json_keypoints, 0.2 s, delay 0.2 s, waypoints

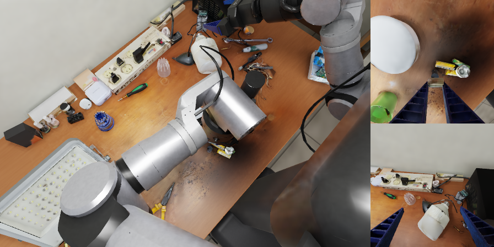R 444 -203 244, 81 16 -56, 18 -98 -2, 103. L 224 26 71, 3 -7 -100, -89 -46 0, 26. Camera 154 213 720, 24 -25 -94, -71 -70 0
{"right": {"points": [346.4, -221.9, 310.9, 433.2, -142.1, 245.3, 455.1, -263.5, 242.6]}, "left": {"points": [220.4, 33.8, 190.3, 203.8, 15.3, 70.7, 244.2, 36.4, 70.5]}}

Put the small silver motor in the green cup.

{"left": {"points": [228.6, 54.8, 199.1, 215.8, 34.9, 79.9, 250.4, 52.2, 79.5]}}
